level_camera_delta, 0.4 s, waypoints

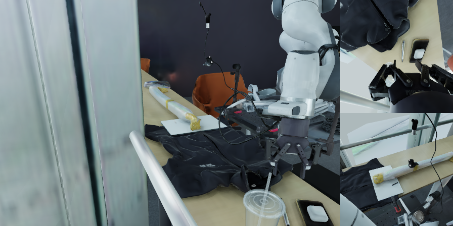R 335 414 611, -7 97 -25, 98 1 -21, 70. Camera 534, 0 35 94, 100 0 0

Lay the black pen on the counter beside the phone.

R518467534500499498519
